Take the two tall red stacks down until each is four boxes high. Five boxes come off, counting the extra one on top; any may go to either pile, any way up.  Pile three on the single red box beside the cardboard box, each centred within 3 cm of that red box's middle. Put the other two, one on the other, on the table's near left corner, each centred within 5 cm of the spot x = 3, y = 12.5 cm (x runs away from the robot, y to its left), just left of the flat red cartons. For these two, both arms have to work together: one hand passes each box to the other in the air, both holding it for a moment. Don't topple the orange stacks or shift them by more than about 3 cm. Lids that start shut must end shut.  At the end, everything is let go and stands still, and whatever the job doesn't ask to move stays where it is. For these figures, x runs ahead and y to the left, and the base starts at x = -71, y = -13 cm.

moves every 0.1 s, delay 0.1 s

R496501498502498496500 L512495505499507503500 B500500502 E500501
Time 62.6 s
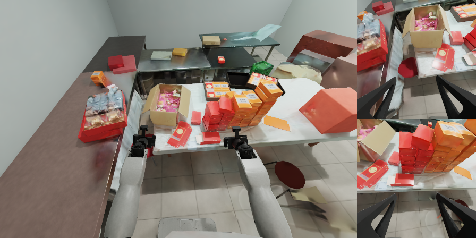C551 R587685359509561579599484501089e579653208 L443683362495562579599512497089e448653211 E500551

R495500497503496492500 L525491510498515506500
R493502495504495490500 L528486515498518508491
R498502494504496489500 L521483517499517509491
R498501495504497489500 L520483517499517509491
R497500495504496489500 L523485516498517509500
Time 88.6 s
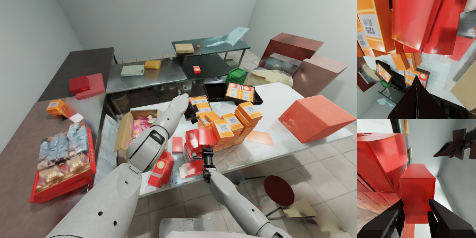C551 R545702358505502600500400502038e584652216 L527684400542590510412543481000e469611294 E500551

L495498503
L498496502
L499497501
hold
hold
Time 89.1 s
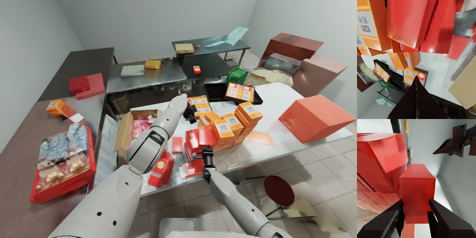C551 R545702358505502600500400502038e584652216 L525684401541590510412543480000e470612294 E500551

L499498501
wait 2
L500498501
hold
L500498500
hold
L500498501
R485499502500499500490 L500499500
R471498505499497500490 L499499500
R462496508499496500490
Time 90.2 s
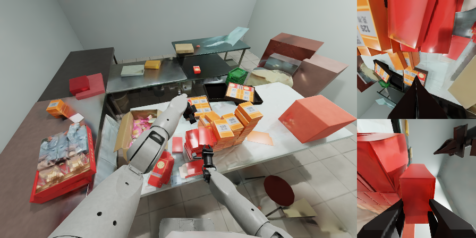C551 R543703358504503600499400503038e583652217 L525684401541591510412542480000e470612294 E500551

R471493506
R474494506500498500490 L499500500e491494505
R471497506500497499490 Le490493506
R466497508500497499490 L495498503
R479497506 L492496505
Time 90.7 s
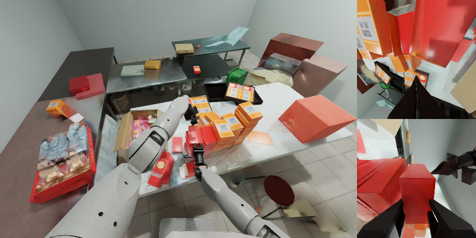C551 R527702361497504600499400504038e577652222 L527685399542590509412543481000e469612294 E500551

R474494506500498500490 L498500500
R468495506499497500490 L502502497
R463496508499496500490 L502503497e492493505
R475494506 L501501498e491492505
R475495506500498500490 L494498503
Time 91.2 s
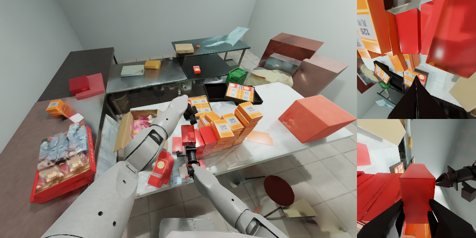C551 R513702364493506600499400506038e570652227 L526686399542590509412543481000e467611295 E500551

R470499506499497500490 L495497504
R463499508499496500490 L500501499
R466509510497497500490 L502503496
R470518511496497500490 L503504496
R476522511495498500490 L504504496e494493505
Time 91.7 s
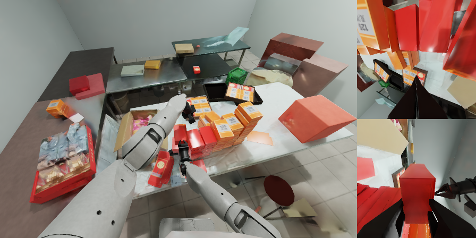C551 R500706368488509599498400509038e561651234 L523685401541590510412543480000e465610296 E500551

R487527510495499499490 L503504496e493492505
R495531509495500499490
R499531510495500499490 L496499501
R498531509496500499490 L498502498
R496530509497500500490 L500504497
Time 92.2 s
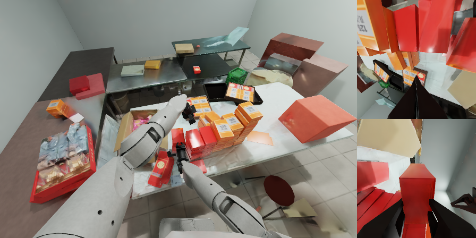C551 R497723372486519597496402519038e548646245 L524685401541591510411542480000e464609297 E500551

R493519508 L502504496e496493504
R491505506e472478525 L503503496e496493504
R492496504e487488512
R495495502
hold
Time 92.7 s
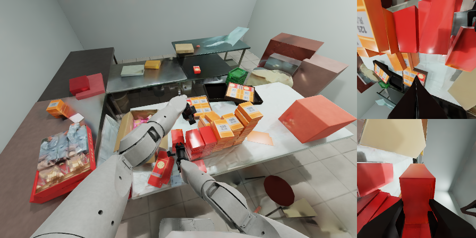C551 R496729375487521597497402520038e536638256 L524686400541591510412542480000e463608298 E500551

R500501497 L500502497
R500500498 L500501498
R499498499
hold
L501498500
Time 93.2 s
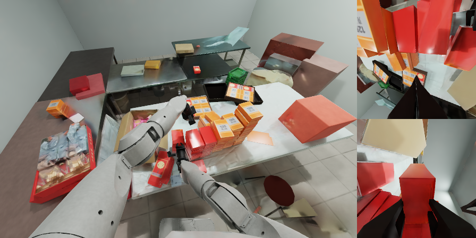C551 R497730374487521597496402521038e536638256 L524687400541591510411542480000e462608298 E500551

R498498500 L501498500
R498498500
R499498500
R500497501
hold
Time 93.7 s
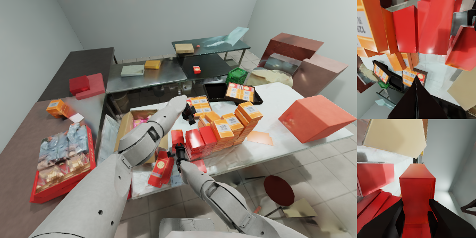C551 R496730374486521597497402521038e535638256 L524687400541591510411542480000e462608298 E500551

R502501499
R502501498
hold
hold
hold
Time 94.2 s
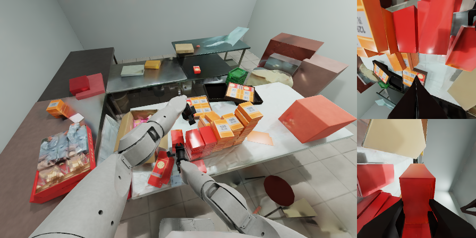C551 R495730374486521597497402521038e536638256 L524687400541591510411542480000e462608298 E500551

hold
Re501497504
Re505497506
R501498502e508497509
R502495505e509495512
R507495507e510495513
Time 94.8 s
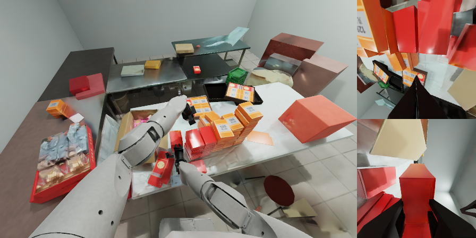C551 R493730373485522597498402522038e537638256 L524687400541591510411542480000e462608298 E500551

R507497505e511495512
R506499502e504496506
R505498502e504496507
R502502497e500497502
R500502497e501496505
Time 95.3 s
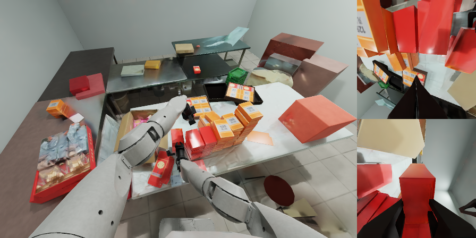C551 R496728375487520597497402520038e540638259 L524687400541591510411542480000e462608298 E500551

R501503496e497497502
R498500498e499496504
R498499498e496496502
R497500498e498496504
Re495496501
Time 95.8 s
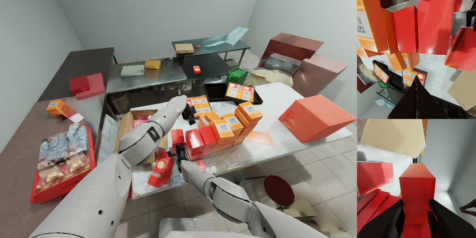C551 R496729375487521597496402520038e541638258 L524687400541591510411542480000e462608298 E500551

Re499496504
R502500499e497497501
Re499496504
Re496497501
R499498501e498496504
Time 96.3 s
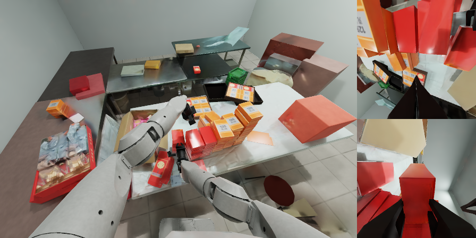C551 R497730374487521597496402521038e541638259 L524687400541591510411542480000e462608298 E500551

Re496496502
Re499496504
Re496497501
Re499496503
Re497497501
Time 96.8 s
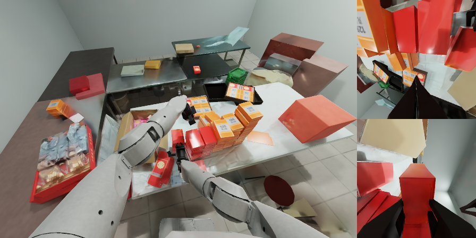C551 R497729375487521597496402520038e540638259 L524687400541591510411542480000e462608298 E500551

Re499496503
Re496497501
R499498501e499496504
Re497497501
R499498500e500497503
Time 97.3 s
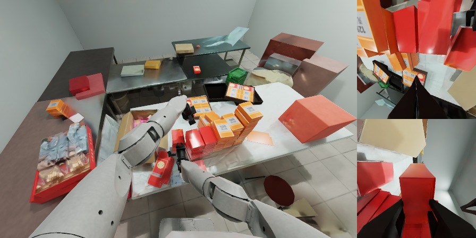C551 R497730374487521597496402521038e540638259 L524687400541591510411542480000e462608298 E500551

R500498500e498498500
Re500497503
Re496497500
R500497501e500497503
R502498500e497498500
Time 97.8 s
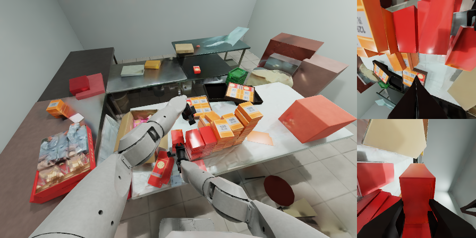C551 R496730375487521597496402521038e540638259 L524687400541591510411542480000e462608298 E500551

Re499496503
R501501498e496497501
R500498501e498496504
R501497502e496496502
R499498501e499496504
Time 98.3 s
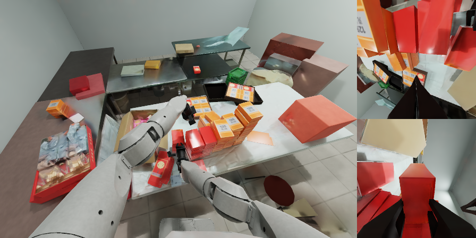C551 R497730374487521597496402521038e541638259 L524687400541591510411542480000e462608298 E500551

Re496497501
Re499497503
Re497497500
Re500497503
Re497497500
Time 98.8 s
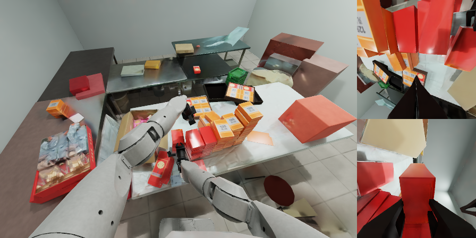C551 R497730374487521597496402521038e540638259 L524687400541591510411542480000e462608298 E500551

R499498501e499497503
R502498500e497497501
R499498500e500497503
R502500499e497498500
Re499496503
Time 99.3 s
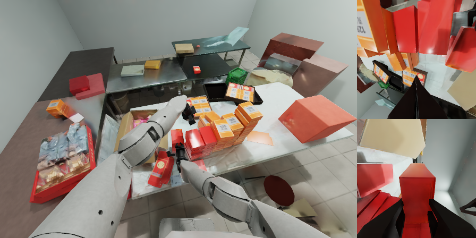C551 R495729374486521597497402520038e540638259 L524687400541591510411542480000e462608298 E500551

R502498501e497497501
R500497501e501497503
Re497498500
Re498497503
R501501498e496497500
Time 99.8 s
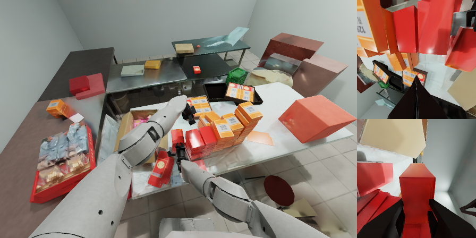C551 R497729375487521597496402521038e541638259 L524687400541591510411542480000e462608298 E500551

R498498500e499496504
R500497502e496497502
R499496502e499496504
Re497497500
Re499497503
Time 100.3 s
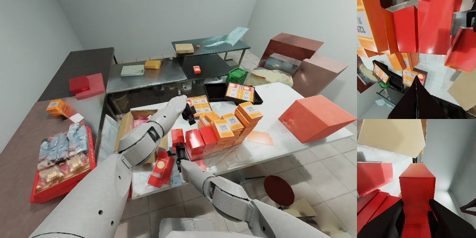C551 R496728375486520597496402520038e541638259 L524687400541591510411542480000e462608298 E500551

R502502498e499496504
Re498496504
R501494505
R500495503
R498498499
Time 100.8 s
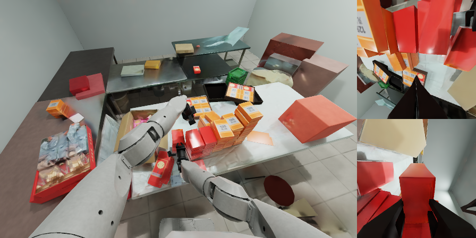C551 R497729375487521597497402521038e541638259 L524687400541591510411542480000e462608298 E500551

R501501498e497497501
R502500499e496497502
hold
R500501498e497497502
R499501498e496496502
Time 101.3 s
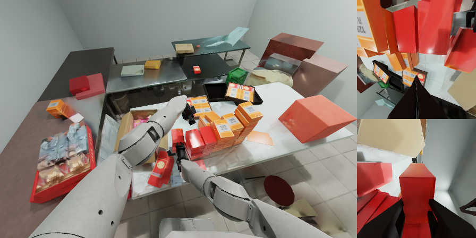C551 R496729375487521597497402520038e541638259 L524687400541591510411542480000e462608298 E500551

hold
R500496502
R499496501
R500498501
Re495496502
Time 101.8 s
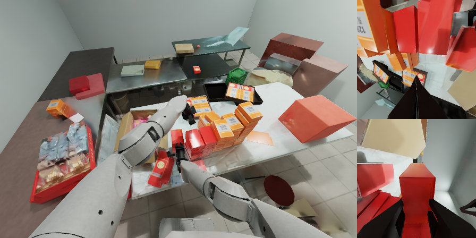C551 R495729374486521597497402521038e541638259 L524687400541591510411542480000e462608298 E500551

hold
hold
R498498499
R498499499
Re496496502
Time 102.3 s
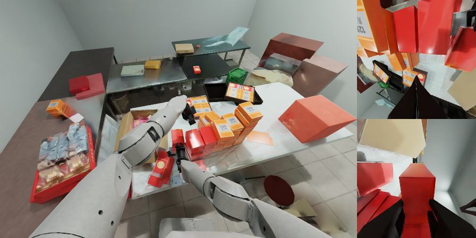C551 R496729375487521597497402520038e541638259 L524687400541591510411542480000e462608298 E500551

hold
R500497501
R500496502
R500498501
hold
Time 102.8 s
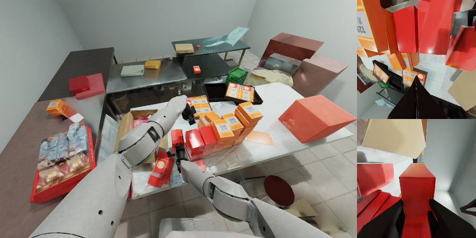C551 R496729374486521597497402521038e541638259 L524687400541591510411542480000e462608298 E500551

hold
R499498500
R499498499
R499498500
Re496497501
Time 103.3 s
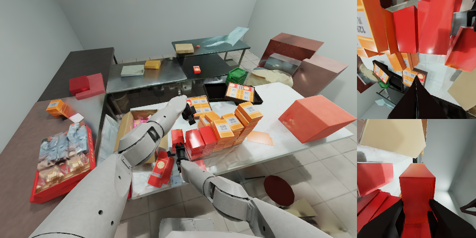C551 R496729375486521597497402520038e541638259 L524687400541591510411542480000e462608298 E500551

hold
hold
hold
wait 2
L513505505500500498500
L525512510500500496500
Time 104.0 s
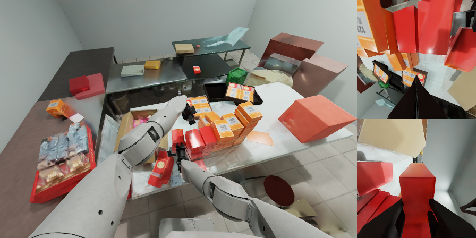C551 R497729375487521597496402520038e542638259 L524687400542590510412543480000e464607298 E500551

L534514509502500497500e581473508
L536503507501502497500e564485507
Re545530500 L531501503500502497500e542495505
R514516503e527529501 L532510500500501496500e528508502
R515520502 L518514501499501499500
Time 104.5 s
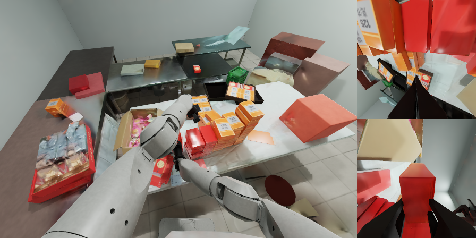C551 R491722371485520597498402520038e552640255 L534686400546588512414548481000e483598296 E500551

R505522502 L521514505501500498500
R499514502 L514513506499500498500
R497519503 L519514506501499497500e504527501
R498512503 L515511505500501498500e502526503
R503510503 L510509504
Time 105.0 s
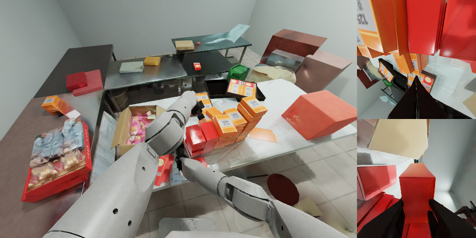C551 R498719374486522597497402522038e564641259 L544679406549586513416551480000e491593301 E500551

R501504503 L507506503
R506515507 L514512505502500498500
R505512507e516526506 L513512504499501498500
R501517507499500500490e515532507 L519519503501500498500e505530501
R502512506e520533506 L514517503500500498500e503530502
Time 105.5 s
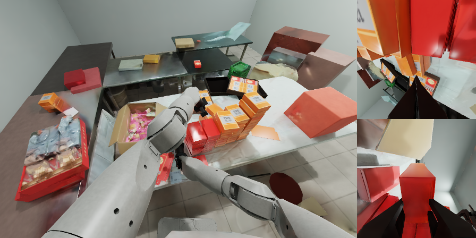C551 R498715374485522596497402522038e572642259 L550674407551585514417552480000e495592301 E500551

R503509504e523533506 L508511503498502499500
R503513505e517534505 L512515504500501499500
R505513507e516533506 L513511509500501499500
R504510505e519532506 L511510503
R501518507e511533506 L507521501498502499500e501531503
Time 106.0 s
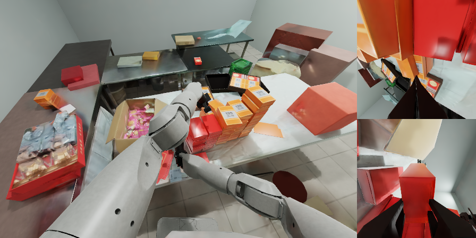C551 R495704377485523596497403523038e575639264 L552664412552584514418554480000e494586304 E500551

R503531513e499534507 L504532503
R505541514499501499490e494534506 L502539500500500500500
R500526508e504534505 L502530499498501501500e500534501
R495517503e510534504 L501530499497502500500e499535502
R497514504e510534504 L501532501
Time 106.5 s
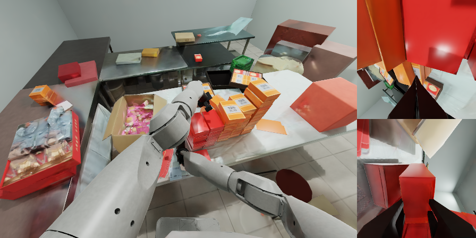C551 R497707377486525596496403525038e575639262 L553664408553584513418554481000e495587301 E500551

R503513507496500499523e512522508 L503523497
R503509507491500498523e506501510 L505513491
R504499511488500498534 L506496492
R505494510492501498520 L511496487e539459491
R501489509492501498510e485465506 L502506481e557439490
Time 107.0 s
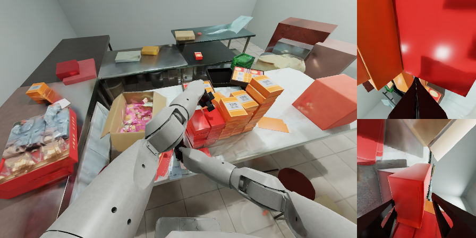C551 R497702381485536592494407536072e579634268 L559659409554583512419555481000e493589303 E500551

R503495504493501499500e478463500 L500514479e562429490
R499493500491500499513e480459501 L511515470497501500500e560428491
R496493498494500499513e477460499 L513518470498500500500e557427492
R497492498490500499507e478458501 L514520466497501500500e550427495
R498493499492500499500e475460499 L509518471499500500500e543425499
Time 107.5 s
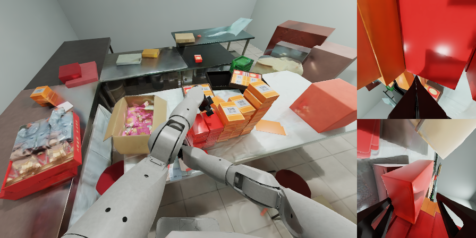C551 R496715381489548587493412547089e571637267 L555670403553584513418555482000e493599296 E500551

R502492485497500500500e496475491 L496515484e520436510
R506493471e520496484 L484515495496501501500e503446522
R503498469 L479514497495503504500e490465522
R512503468501500500500 L476513502497502505500e486494514
R519499469505501500500 L468515508498501505500
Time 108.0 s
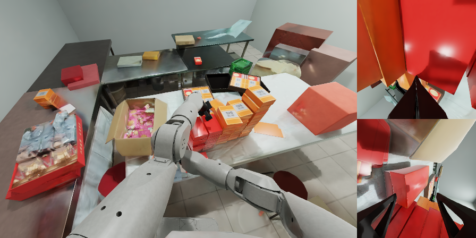C551 R493714375485549586493413549089e575636267 L555675406557581514421559482000e497591301 E500551

R518496466507501500500 L463516513499499504500
R513505476503501500500 L469516510499499504500
R510503475503500500500 L480508506499499501500e484514503
R509496470506500500500 L481504505e477519502
R507489465508500502500e520514469 L478499508500501502500e471518502
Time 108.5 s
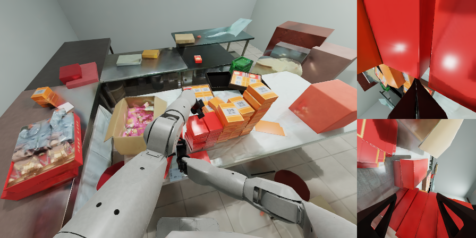C551 R499704361486540591494408539089e590639258 L542675407552584512418554479000e491590302 E500551

R508501474e513513474 L476499509e470517502
R510504470502500500500 L470502504499500504500e454528500
R513497469505500500500 L468507497498500505500e444534498
R516490468507501500500 L469508491498501505500e439535495
R512499477e511508474 L475509488498501504500e448529496
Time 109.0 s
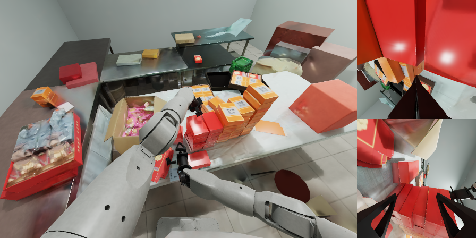C550 R499697353484527595496404527089e597643253 L537672416551585513417552480000e483594308 E500551

R515498479503499500500e515507473 L476513483497501504500e453527493
R521493477505499502500 L476514484497500504500
R524488473507498502500 L480508488499500504500
R521499482 L492503493
R525498491502498499500 L493502493499500501500
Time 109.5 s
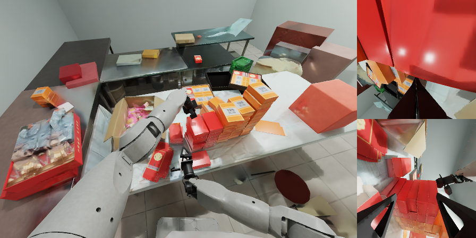C550 R506690342482516597498401516089e606643242 L526675411544589511413545479000e464604305 E500551

R530490496503497500500e525496480 L492502490499500502500
R533482497505497501500e529494477 L490501489499500503500e474505498
R527497495 L487506492e478501500
R523505491499497499500 L488503496
R529495497501496500500 L497499496
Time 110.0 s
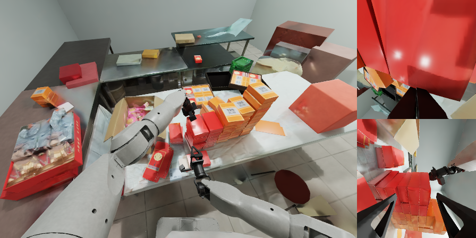C550 R519683341478509597498400509089e617640235 L524676406541591509412542478000e457607304 E500551

R534486502504496501500e528488487 L505499491
R530494505e518493487 L505503491
R529497502501499499500 L504505487e485503498
R522498495500497500500 L504503485e481503497
R523494498501497501500 L500501486
